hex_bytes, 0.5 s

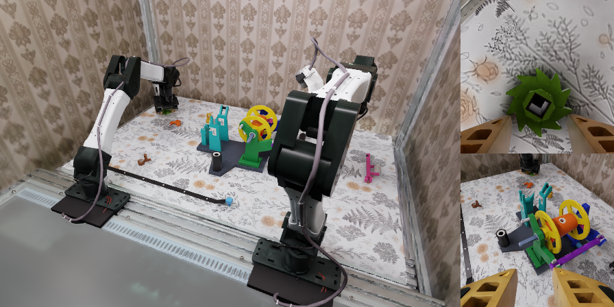R 163 324 658, -57 45 69, 76 -1 64, 27. L -307 583 1173, -20 87 45, 92 1 40, 45. Camera 598, 0 58 82, 100 0 0

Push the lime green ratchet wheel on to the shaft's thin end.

800800800800800800B218107FF80C800800800874
